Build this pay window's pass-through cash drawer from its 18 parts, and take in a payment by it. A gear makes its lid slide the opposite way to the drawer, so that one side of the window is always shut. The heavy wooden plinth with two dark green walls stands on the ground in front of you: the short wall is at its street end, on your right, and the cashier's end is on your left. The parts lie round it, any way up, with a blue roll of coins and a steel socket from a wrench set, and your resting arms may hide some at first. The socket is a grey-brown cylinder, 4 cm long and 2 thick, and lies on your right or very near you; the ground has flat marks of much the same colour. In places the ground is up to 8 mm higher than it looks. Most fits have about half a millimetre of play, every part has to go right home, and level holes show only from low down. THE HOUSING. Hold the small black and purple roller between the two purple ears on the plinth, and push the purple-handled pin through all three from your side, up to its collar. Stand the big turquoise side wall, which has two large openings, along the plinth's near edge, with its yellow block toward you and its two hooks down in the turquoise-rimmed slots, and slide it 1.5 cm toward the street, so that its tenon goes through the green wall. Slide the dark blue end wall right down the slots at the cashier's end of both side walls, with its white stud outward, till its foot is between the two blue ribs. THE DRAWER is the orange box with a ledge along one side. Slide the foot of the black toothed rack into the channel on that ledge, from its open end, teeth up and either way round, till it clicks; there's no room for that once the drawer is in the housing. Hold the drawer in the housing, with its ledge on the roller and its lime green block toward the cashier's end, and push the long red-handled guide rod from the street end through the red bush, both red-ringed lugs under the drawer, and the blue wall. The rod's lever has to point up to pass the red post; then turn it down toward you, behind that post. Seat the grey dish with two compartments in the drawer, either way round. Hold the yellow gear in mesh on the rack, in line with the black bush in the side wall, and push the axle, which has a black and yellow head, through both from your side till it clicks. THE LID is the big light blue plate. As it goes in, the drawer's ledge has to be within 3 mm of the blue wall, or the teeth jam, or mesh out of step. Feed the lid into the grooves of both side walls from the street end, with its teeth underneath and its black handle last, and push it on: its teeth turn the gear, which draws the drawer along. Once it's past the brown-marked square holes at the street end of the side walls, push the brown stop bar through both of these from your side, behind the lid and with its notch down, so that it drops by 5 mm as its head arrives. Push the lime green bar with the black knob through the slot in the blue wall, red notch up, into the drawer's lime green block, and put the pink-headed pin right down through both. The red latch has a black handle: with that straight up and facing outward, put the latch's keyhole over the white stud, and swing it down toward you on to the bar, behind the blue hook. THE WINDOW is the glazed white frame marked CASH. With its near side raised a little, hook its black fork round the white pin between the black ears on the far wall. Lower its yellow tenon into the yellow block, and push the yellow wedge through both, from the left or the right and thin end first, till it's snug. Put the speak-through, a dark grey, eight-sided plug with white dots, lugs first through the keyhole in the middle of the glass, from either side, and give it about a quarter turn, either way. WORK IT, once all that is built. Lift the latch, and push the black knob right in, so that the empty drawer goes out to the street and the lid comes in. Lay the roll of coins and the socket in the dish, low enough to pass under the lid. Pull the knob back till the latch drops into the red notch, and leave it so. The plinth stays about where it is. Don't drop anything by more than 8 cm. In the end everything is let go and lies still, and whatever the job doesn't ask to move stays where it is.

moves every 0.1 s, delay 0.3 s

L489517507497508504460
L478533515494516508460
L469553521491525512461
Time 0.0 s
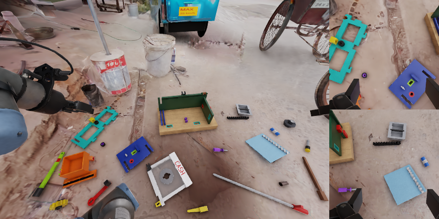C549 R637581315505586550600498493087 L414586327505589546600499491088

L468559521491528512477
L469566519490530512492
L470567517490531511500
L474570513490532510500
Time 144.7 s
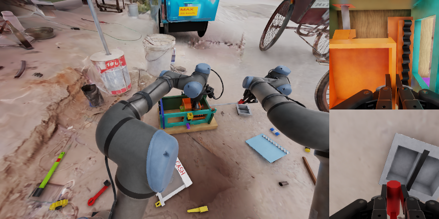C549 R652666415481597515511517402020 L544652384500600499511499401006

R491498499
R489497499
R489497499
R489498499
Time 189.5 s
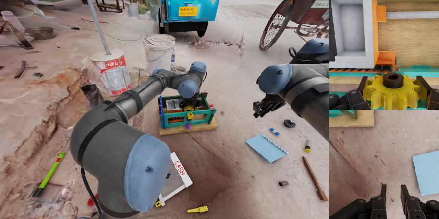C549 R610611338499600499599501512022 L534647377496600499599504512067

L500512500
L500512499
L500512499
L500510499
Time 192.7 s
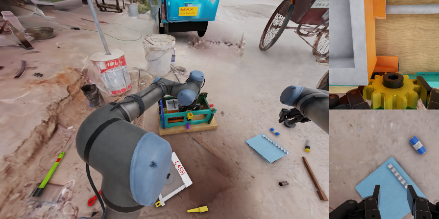C549 R668638344505599513594500466039 L534658376496600499599504512067

R562533471503513498500
R561534467503513499500
R556533466503513499500
R553531465503513498500
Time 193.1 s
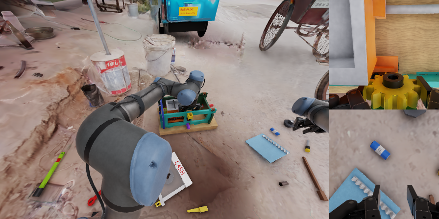C549 R695651335511598516585499448039 L534658376496600499599504512067

R541524471502510498500
R530520475502507499500
R514511487501504500500
R506506495
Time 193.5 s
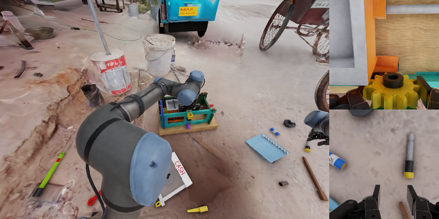C549 R712661324515597518577500436039 L534658376496600499599504512067

hold
hold
hold
hold
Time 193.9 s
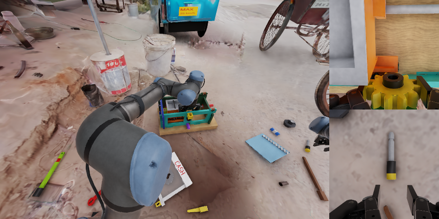C549 R718665320516597518574500432039 L534658376496600499599504512067

R501510502499500501500
R502519504498500501500
R503525505498500502500
R503525505498500502500
R504525505
R504526504
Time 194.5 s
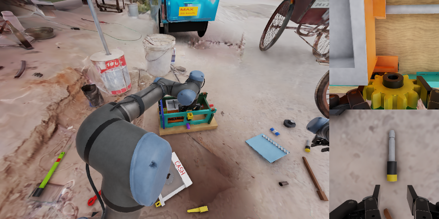C549 R719669320515597517574500432039 L534658376496600499599504512067

R504523504
R503520503
R502514502
R501510502
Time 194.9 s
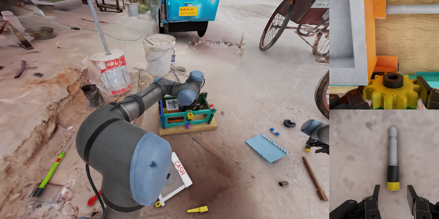C549 R720678322514598515574500432039 L534658376496600499599504512067

R501506501
R500504501
R500502500500500500460
R500500500500500500460
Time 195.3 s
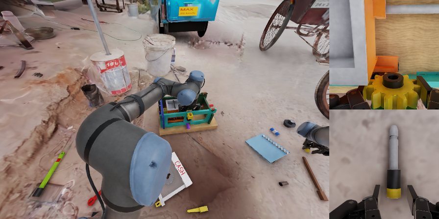C549 R721683323514598515574500432039 L534658376496600499599504512067

R500500500500500500460
R500500500500500500475
R500500500500500500480
R500500500500500500480
